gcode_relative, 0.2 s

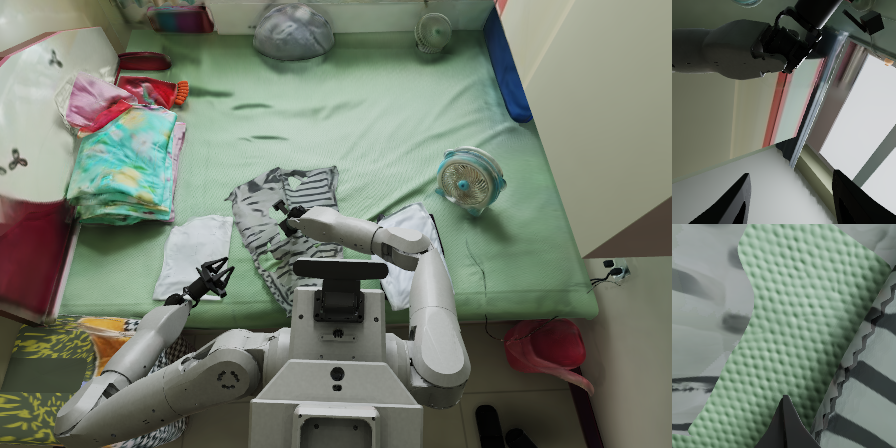R 606 209 16, 27 27 -92, 72 -70 0, 0. L 364 379 194, 67 -72 18, 74 63 -24, 49. Camera -122 6 1468, 46 1 -89, 5 -100 1

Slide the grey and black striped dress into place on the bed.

T1 G91 G1 X-3.6 Y-3.4 Z-2.5
T2 G91 G1 X0.0 Y0.0 Z0.0 A0.0 B0.0 C0.0 S49.8
